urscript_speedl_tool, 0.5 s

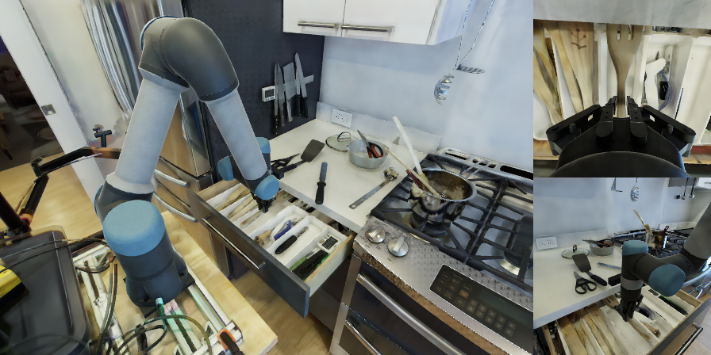R -35 712 799, 1 100 0, 71 0 -70, 20. Camera 641, -2 58 82, 100 3 0

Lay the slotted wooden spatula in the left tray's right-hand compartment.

speedl(in_tool([0.001, 0.000, 0.023, 0.00, 0.13, 0.00]), a=5)
rq_move(254)
